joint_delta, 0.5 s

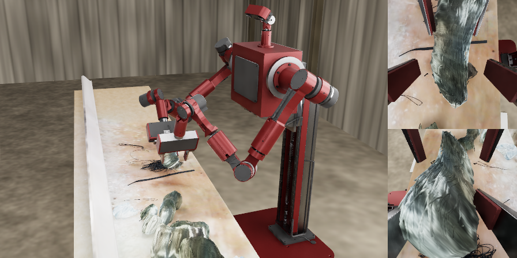R joints 145 -92 -119 -73 58 94 -43, 457 30 113, 3 64 -76, 100 -4 1, 62. L joints -121 -95 129 -108 -41 108 30, 460 102 124, -1 -50 -87, -100 3 -1, 92. Camera 942 1678 855, -32 -88 -34, -94 34 0

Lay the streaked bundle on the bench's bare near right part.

R500500500500500500500459 L427521432452406593456499
